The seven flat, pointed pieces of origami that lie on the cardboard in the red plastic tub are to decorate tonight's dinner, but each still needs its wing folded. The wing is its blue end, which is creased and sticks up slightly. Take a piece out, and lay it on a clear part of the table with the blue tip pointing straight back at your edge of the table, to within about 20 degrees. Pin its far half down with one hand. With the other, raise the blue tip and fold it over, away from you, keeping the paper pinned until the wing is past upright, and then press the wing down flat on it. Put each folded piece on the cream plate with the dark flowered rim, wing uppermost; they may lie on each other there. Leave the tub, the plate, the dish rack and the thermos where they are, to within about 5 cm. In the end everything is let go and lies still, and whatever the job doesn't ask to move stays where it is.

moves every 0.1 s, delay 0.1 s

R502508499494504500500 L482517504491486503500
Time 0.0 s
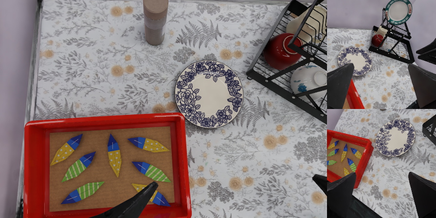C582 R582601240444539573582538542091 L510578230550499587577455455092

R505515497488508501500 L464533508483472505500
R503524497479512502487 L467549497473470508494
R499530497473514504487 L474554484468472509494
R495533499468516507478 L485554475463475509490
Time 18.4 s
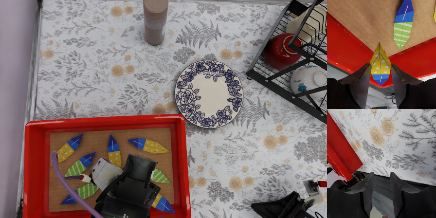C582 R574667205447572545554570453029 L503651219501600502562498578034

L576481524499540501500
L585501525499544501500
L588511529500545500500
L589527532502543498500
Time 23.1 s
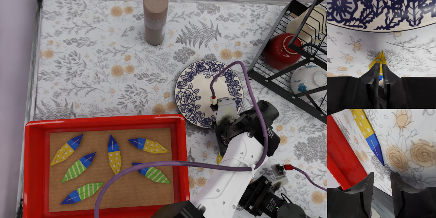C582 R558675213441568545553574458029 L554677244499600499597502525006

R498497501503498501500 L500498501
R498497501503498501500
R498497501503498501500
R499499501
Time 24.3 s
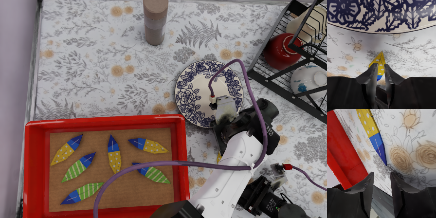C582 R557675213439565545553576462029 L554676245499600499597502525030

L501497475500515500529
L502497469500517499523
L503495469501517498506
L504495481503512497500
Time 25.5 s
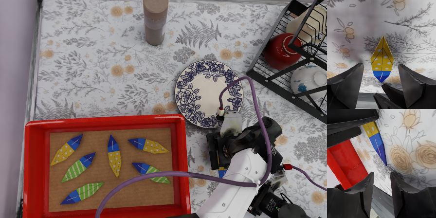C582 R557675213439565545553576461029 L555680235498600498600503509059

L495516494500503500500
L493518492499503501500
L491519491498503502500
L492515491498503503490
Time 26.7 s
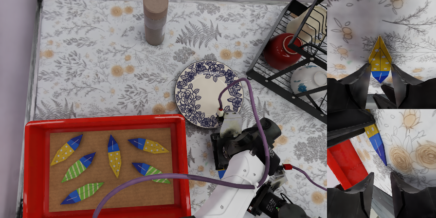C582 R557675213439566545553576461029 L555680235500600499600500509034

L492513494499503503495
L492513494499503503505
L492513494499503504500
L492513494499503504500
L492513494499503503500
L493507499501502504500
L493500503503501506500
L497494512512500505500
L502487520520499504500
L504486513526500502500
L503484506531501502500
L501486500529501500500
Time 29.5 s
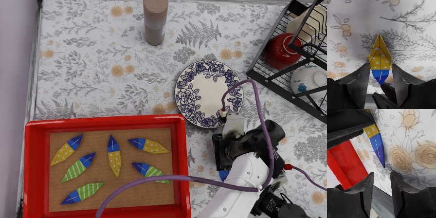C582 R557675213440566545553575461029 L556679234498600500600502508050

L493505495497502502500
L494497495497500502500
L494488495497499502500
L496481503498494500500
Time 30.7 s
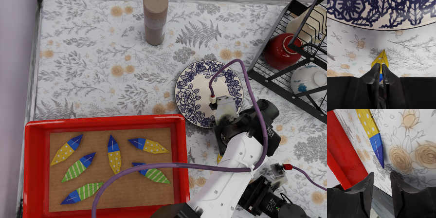C582 R557675213440566545553575461029 L553676245497600499597503525004

L502502500
L502502500
L502502500
L502502500
L502502500
L502502500
L501502500
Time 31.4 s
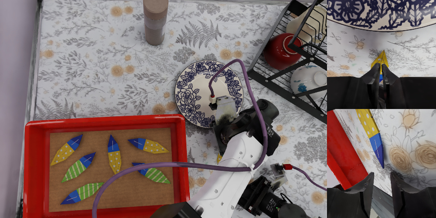C582 R557675213440566545553575461029 L554676245498600499597502525004

hold
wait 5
R499500499500499501500 L499504502
R497500499500497502500 L500508504
R499502502500497502500 L500512503
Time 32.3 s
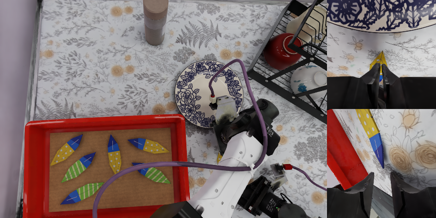C582 R557675213440566545553575461029 L554677245498600499597502525004

R500502506500497502500 L500513503
R501503506 L500513503
R501504503501497500500 L499514502
R498506504501496498500 L498518501
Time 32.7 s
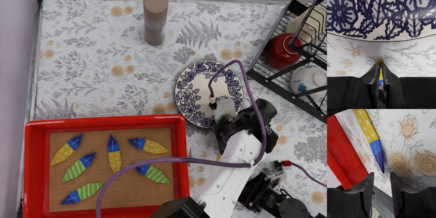C582 R557675215438565544551576460029 L554679245498600498597502525004

R497507506500497497500 L498522500
R498509508499497494500 L498523500
R501510509497498492500 L498523500
R503502509497498492500 L497523501
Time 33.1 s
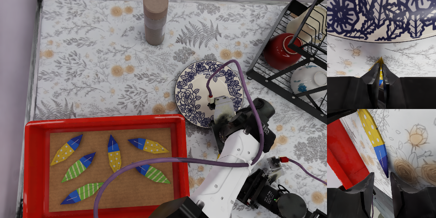C582 R555675218437564543551577460028 L554679245500600498597500526004

R504493509498499493500 L497523501
R501481514500500495500 L497523501
R496469520503501499500 L497523501
R491463533506502503500 L497523501
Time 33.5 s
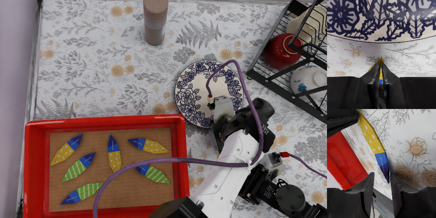C582 R557673223441569543554572456028 L554679245500600498597500526004

R488462542508504506500 L497523501
R491477541507505505492 L497523501
R494495535505505503492 L497523501
R496509524503503501492 L497523501
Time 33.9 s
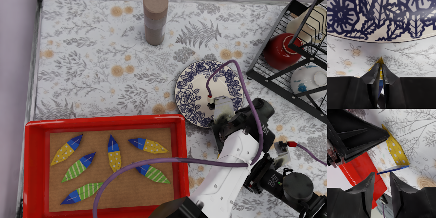C582 R556670232443567548549575455021 L554679245501600498597500526004

R495510518504502501500 L497523501
R493503513505501503500 L497523501
R493500510506500504500 L497523501
R495501508506500503500 L495523499499500504500
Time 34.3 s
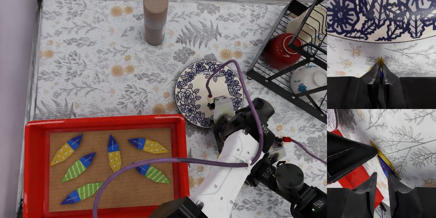C582 R556675235444567549549574453019 L554679245501600498597500526004

R498506505504500502500 L493522497498500505500
R502513501502500499500 L490514493497501506500
R506520498499501496500 L486505490495501508500
R510518494496501493500 L482483489495502508507
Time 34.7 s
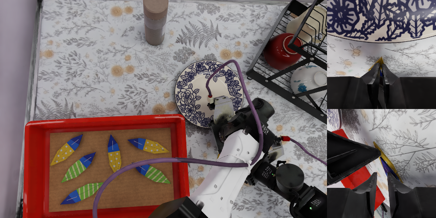C582 R556675235442564550546577455018 L554679245501600498597500526004

R513516491494500489500 L479461489495503508507
R515506490494498485500 L469437495497506506535
R517496489494496481500 L465418505502509501530
R521495488495491472519 L450420513508518498540
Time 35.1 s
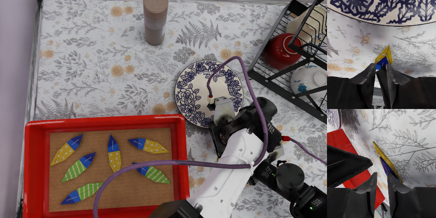C582 R557675234445569547551572453018 L551670244496600493597506524039

R522494490496486467519 L438425517511526497520
R517490497500481461540 L431446512513544497514
R516490498501477456531 L430468506513558499500
R512492498505475452529 L431486498514573500500
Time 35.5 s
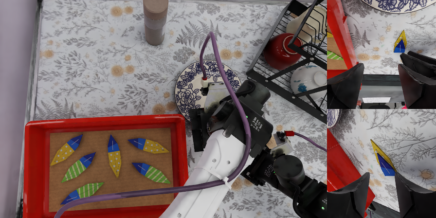C582 R559670235461583540574554461063 L533652248502600502600498498058

R513496498508474450510 L436491499516582496500
R510498494512475453505 L440489502518587490500
R506495495515475457500 L443486505520590485500
R502498496515479467500 L449493506520591483500
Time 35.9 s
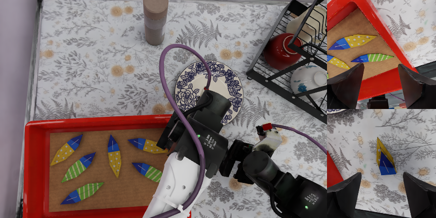C582 R556669234486590541597521486073 L514651245509599506578497438058

R499501498514482474500 L455501506520593481500
R504509500510489482500 L466516504517590481500
R505514502507493487500 L476529502514587480500
R504512505506496492500 L486536500510575481500
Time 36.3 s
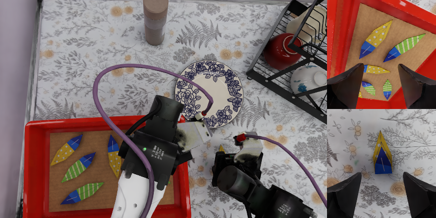C582 R556673231497589546600502502073 L502654245525597502528494404058

R503512505505498495500 L494538499506563483500
R502511503504498496500 L501530499505546486500
R502511502503498497500 L507519501504530489500
R501510501503498497500 L509506501504518492500
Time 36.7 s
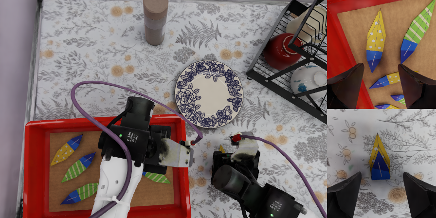C582 R556677232499588547600500502073 L498665244533594489482494402058

R502510501503498497500 L508499501504511493500
R503511500503498497500 L506499500502507495500
R506514498502499497500 L505499498501504496500
R508515495501499496488 L504499498500503496500
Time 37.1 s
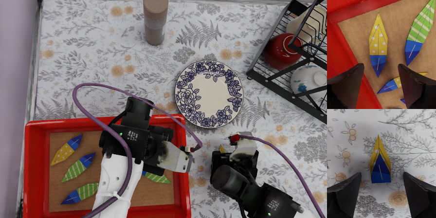C582 R556677233498587549600500503073 L499665245535593489475498403058

R511517493499499495488 L504499497500503496500
R510514493498499496476 L503499497500502497500
R509510491497499496484 L502499497
R508509491497499496475 L501499498
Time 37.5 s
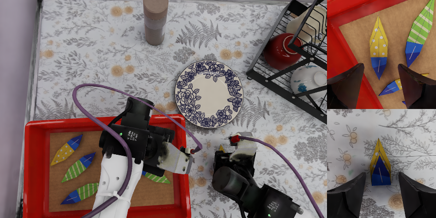C582 R556677234498585552600500503047 L500665244537592488473498404058

R507508491496499497485 L500498499
R508510490496499496476 L499498499
R508511490496499496484 L499498499
R508511490496499496485 L499498500
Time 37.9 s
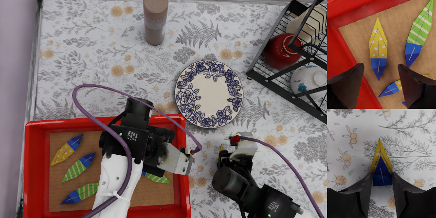C582 R556677234498585552600500503034 L500665244537592488473499404058

R508511490496499496485
R508511490496499496485
R508511490496499496490
R508511490496499496490
R508511490496499496490
R508511490496499496490
R508511490496499496490
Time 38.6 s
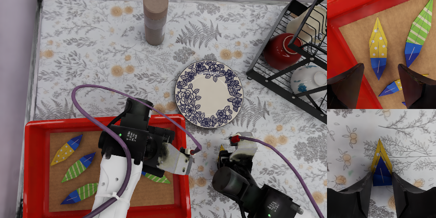C582 R556677234498585552600500503034 L500664244537592488473499404058

R508511490496499496490
R508511490496499496490
R515503486494498493490 L502502504501500500500
R521494481491497489490 L505505508503499499500
R512470489493494492490 L509512508
R501446498494490495490 L512518508502500499500
R484438522497485499490 L510523504
R469436544500482504490 L509525502499500500500
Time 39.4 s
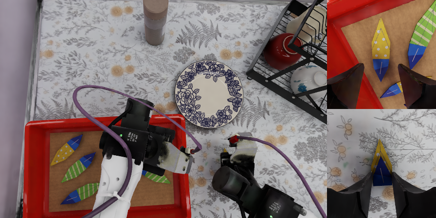C582 R554666236497588547599497511034 L502667245538592491473501404058

R468457561500480502490 L506525501
R470484566497477497490 L505523502
R469504569496477494490 L505521502
R466506572497477496490 L505520500498500500500
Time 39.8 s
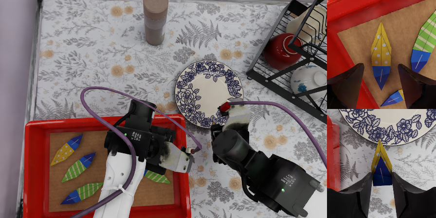C582 R545660257489588547597499524034 L502671245538592490473501404058

R464503568501480500490 L504520498
R464502563505483503490 L503520496
R477513538503487502490 L502519494496500501500
R487524520501491500490 L502517493496500501500
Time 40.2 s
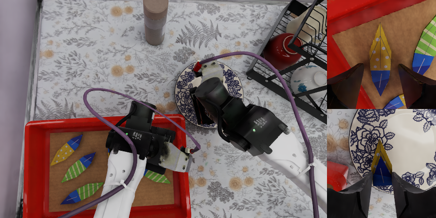C582 R535665279481586547593501536034 L502675244537592489473499404058

R496525503499494498490 L503511496497500500491
R496521500500495499490 L503508497497500500491
R497514500500497500490 L503507498498500500482
R497509500500497500490 L503506498498500500489
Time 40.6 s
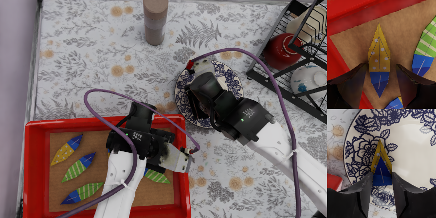C582 R535673279482588544592499540034 L502675244538592489473500404047

R496502502501497501514 L503508497497500500482
R496500502501498501510 L503509497497500500489
R496500502501498501508 L503509497497500500492
R497500501 L503509497497500500495
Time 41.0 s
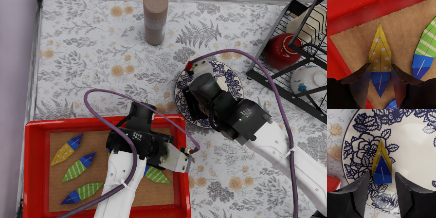C582 R535673279481588544592499540044 L502675244538592489473500404034

R497500501 L503509496497500500495
R498501501 L503509497497500500495
L503509497497500500505
L503509497
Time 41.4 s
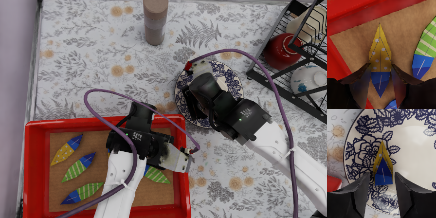C582 R534673279480588544591500541044 L502675244538592489473500404034

L503509497
L503509497
L503509497
L503509497
R506493493497500497500 L501500488493500501500
R511486488495500495500 L499491479489500502500
R505466494498500498500 L499469481489498502500
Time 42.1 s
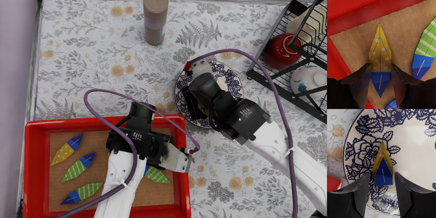C582 R535673278482589542591499542044 L502675244537592488473499404034

R495446504503500502500 L500447485491496502500
R493447505504501506500 L506431505499486501500
R498459498502502507500 L511424516505477501500
R522483475493506507500 L523438512505459502500
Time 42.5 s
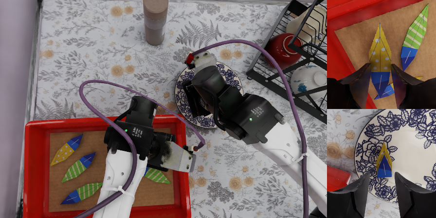C582 R533662281478586546591501542044 L503659245537592488481495402034

R538486460487511509500 L533454507504445502500
R554473451485519517500 L547474494502430502500
R557458458487527525500 L556484492504419501500
R562458460487532531493 L564493490505411499500
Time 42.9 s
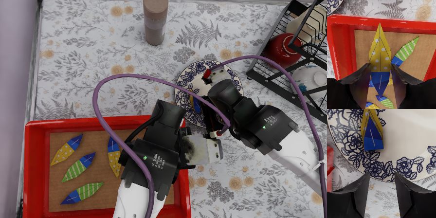C582 R550666264481594529595511529044 L515649242535593506526496403034

R563465460487535534493 L573497491506403497500
R561478458489537535492 L585508491508400495500
R559487457490538535500 L596518490510398493500
R542494455494537532500 L599538491510405493500
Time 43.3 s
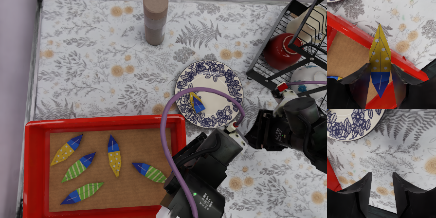C582 R577663248467591526592537488034 L530651235521595522574499432034

R527498455498537530500 L602553494511412493500
R503503449500533526500 L588558500513427494500
R490507446501531523500 L571559505515441494500
R480505446502525521495 L545549510514458495500
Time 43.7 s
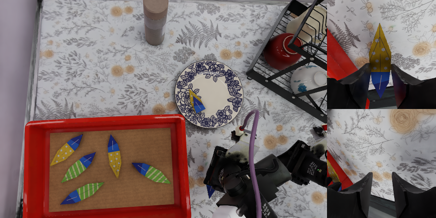C582 R585668228458584535573554458034 L551669227500596528598505481034

R476504446504520519495 L521530518514472495500
R478498457504514516500 L509508524513482494514
R480494466504510514500 L504503523513489496507
R488491487502509511500 L502501520511493498515
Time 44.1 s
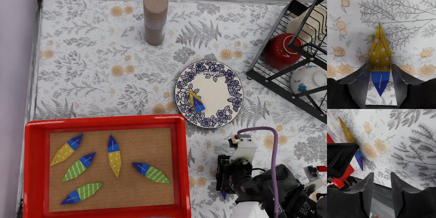C582 R577670208448575540562566457030 L555677227497595532600503500044

R494493499502509507500 L500500518509495499506
R495491511503510506500 L496498514507496501506
R493489515505509506500 L493498512506497503500
R483487516506506508500 L493490508503498503500
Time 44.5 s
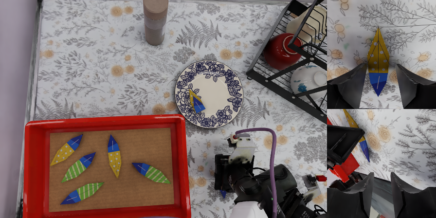C582 R575669207446571544556570455030 L556678227498594533600502502050

R476486516506504509500 L494481504500499502500
R467491513505501508500 L494477510492496501489
R461492512505500507500 L497474517486492498489
R459490512506500508500 L500480537481486495460
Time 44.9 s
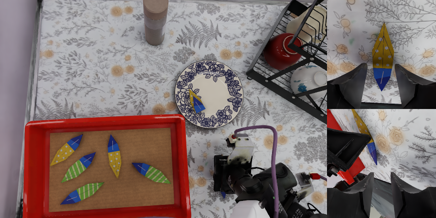C582 R569671208444570544555571456030 L555673228496597525600503505040

R458485514507500509500 L497492547477483495468
R461479517508501512500 L494506539478485497478
R465478517508502512500 L493511527482489498500
R476486514506503510500 L494509508489496500500
